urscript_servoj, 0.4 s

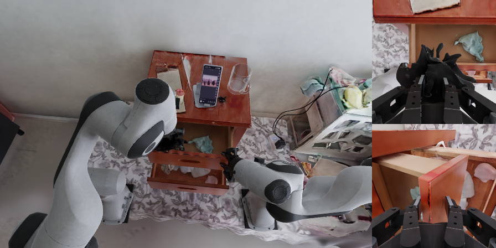R joints 88 -74 6 -164 -28 106 138, 98 -142 305, 54 27 -80, -84 5 -55, 36. L joints -1 -56 -33 -111 -25 71 -76, 114 94 469, 14 0 -99, -6 -100 0, 26. Camera -192 24 1133, 48 0 -88, 4 -100 2
servoj([1.5393, -1.2950, 0.1054, -2.8663, -0.4921, 1.8560, 2.4111]) # right
rq_move(147) # right
servoj([-0.0260, -0.9692, -0.5750, -1.9417, -0.4380, 1.2320, -1.3225]) # left
rq_move(177) # left

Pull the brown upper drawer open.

servoj([1.6067, -1.2168, 0.2694, -2.7895, -0.3436, 1.7778, 2.5244]) # right
rq_move(149) # right
servoj([-0.0385, -1.0081, -0.5892, -2.0404, -0.4553, 1.2949, -1.3081]) # left
rq_move(254) # left
